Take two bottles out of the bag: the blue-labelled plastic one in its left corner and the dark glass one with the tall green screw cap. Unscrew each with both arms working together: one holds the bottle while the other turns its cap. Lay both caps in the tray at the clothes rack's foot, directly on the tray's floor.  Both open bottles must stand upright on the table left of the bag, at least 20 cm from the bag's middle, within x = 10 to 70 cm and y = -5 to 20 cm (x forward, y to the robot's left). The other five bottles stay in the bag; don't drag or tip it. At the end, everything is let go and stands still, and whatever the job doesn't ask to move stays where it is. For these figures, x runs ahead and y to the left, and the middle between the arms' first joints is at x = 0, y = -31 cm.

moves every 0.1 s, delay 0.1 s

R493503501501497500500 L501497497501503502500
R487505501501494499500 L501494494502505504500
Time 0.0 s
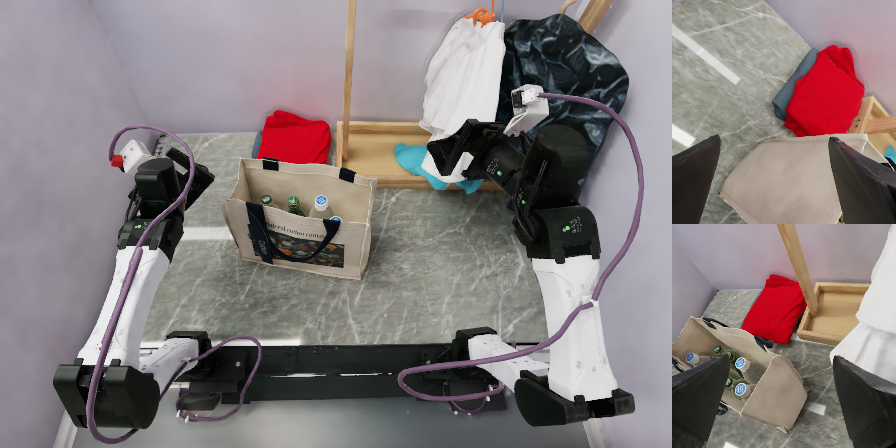C559 R555628371459516590588532535087 L423672379473540588572448546087

R470512503503487499500 L503486487504512508500
R455513503506480498500 L504479480507518512500
R442515505509473498500 L504473474509524516500
R436514506512470498500 L506471472510528519500
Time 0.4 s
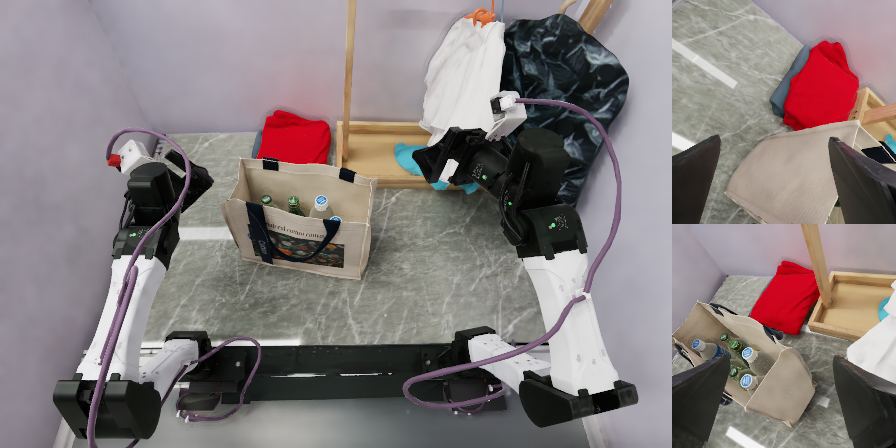C559 R545636371447519582583532546087 L424666374481533592580451534087

R434512508514469498500 L509472472510531521500
R432511507514468498500 L513475473508533522500
R431509506515467499460 L515477473508534522500
R431509505516467500460 L517475472508535523500
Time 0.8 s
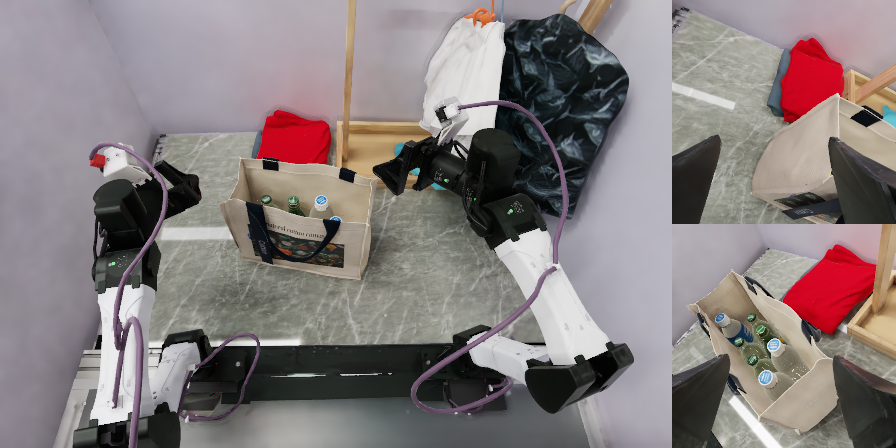C559 R525645373425517564566528570077 L424659366498523597593464510087

R432511503516466500467 L519467470511536523500
R432512502515466500494 L521460468513537523500
R432511501515466500500 L522461468513537522500
R433509500516466501500 L523465469512536520500
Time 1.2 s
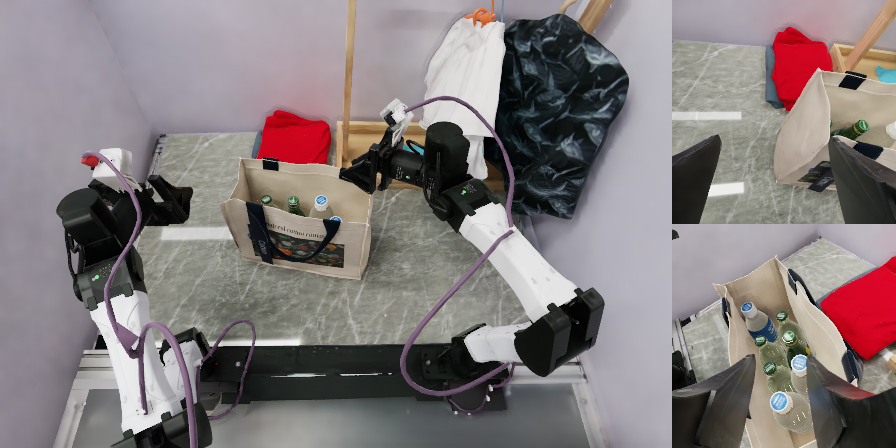C559 R505656375409517539542524588044 L425650357520517597597483483087

R433502499517465503500 L523474473510531516500
R434499498518465504500 L520484480507526512500
R434500498517465504500 L517493488503519507500
R435505497516465503500 L512496492502513504500
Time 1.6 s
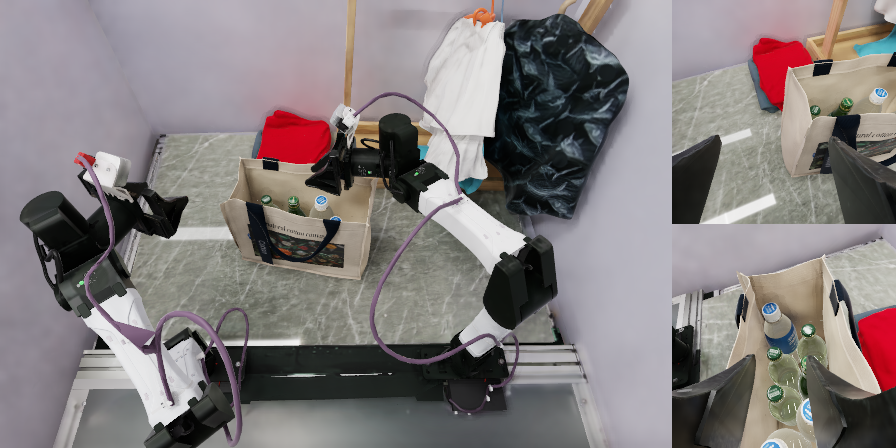C559 R485662377402515510513516598044 L428644351538514591592498461087

R439508496514466502500 L509496495502508502500
R444511494512467501500 L506496496502505501500
R458511491509473500500 L504496497501503501500
R470510489506478499500 L503496497501503501500
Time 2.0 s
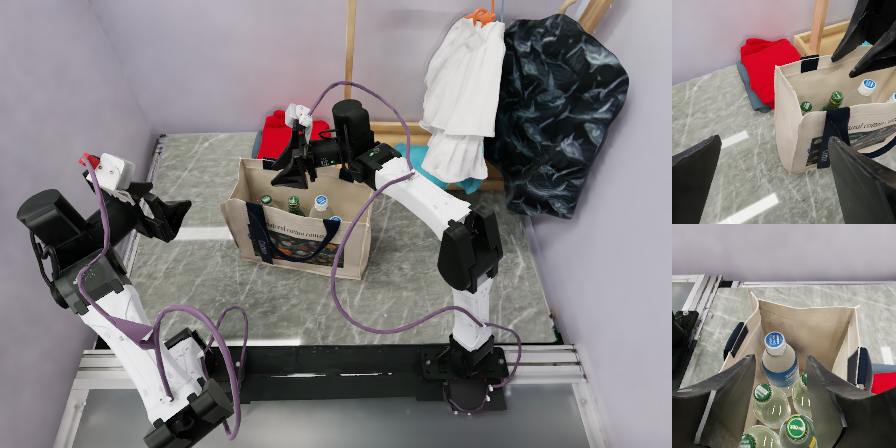C559 R465666379402514484484504599044 L430644350543514589590499457087

R486506487503485499500 L502496497
R495499489502490500500 L501497498
R500497489501493500500
R500496491500495501500
